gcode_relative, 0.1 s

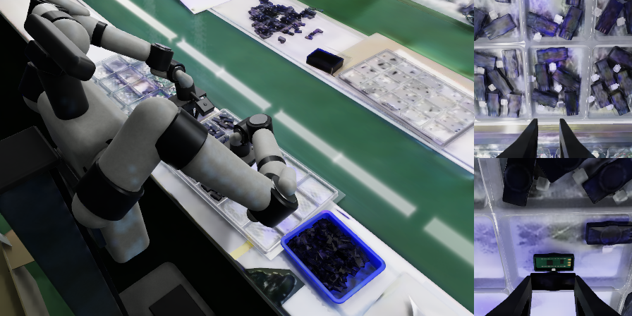R 372 -13 47, 2 0 -100, -2 100 0, 31. L 359 202 108, 0 -14 -99, -100 -2 0, 16. Camera -160 -621 981, 44 51 -74, 76 -65 0

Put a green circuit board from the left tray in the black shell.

T1 G91 G1 X0.0 Y0.0 Z0.0 A0.0 B0.0 C0.0 S19.8
T2 G91 G1 X0.0 Y0.0 Z0.0 A0.0 B0.0 C0.0 S17.6
